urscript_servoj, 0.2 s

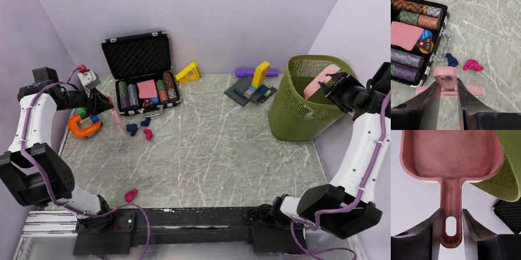R joints -33 74 87 -51 -20 108, 348 -424 368, 81 -11 -58, -41 61 -68, 26. L joints 20 91 81 -55 62 65, 365 292 240, 48 -77 -42, -86 -51 -5, 22. Camera -124 7 858, 52 -3 -86, -2 -100 2
servoj([-0.5750, 1.2995, 1.5194, -0.8935, -0.3569, 1.8790]) # right
rq_move(180) # right
servoj([0.3453, 1.5831, 1.4146, -0.9604, 1.0859, 1.1300]) # left
rq_move(192) # left

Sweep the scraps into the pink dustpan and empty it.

servoj([-0.5716, 1.3022, 1.5238, -0.8988, -0.3489, 1.8792]) # right
rq_move(255) # right
servoj([0.3693, 1.6324, 1.4500, -1.0703, 1.1097, 1.2127]) # left
rq_move(255) # left
